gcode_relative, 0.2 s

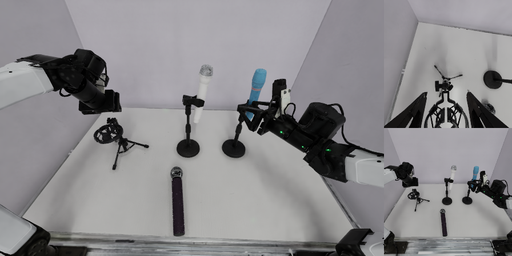R 344 -172 308, 78 62 3, -62 77 14, 73. L 397 310 249, 58 4 -82, 12 -99 3, 71. Camera -90 6 592, 76 0 -65, 2 -100 1

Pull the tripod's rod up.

T1 G91 G1 X0.0 Y0.0 Z0.0 A0.0 B0.0 C0.0 S71.9
T2 G91 G1 X-0.2 Y-0.3 Z-0.1 A-0.1 B0.1 C-0.2 S70.1
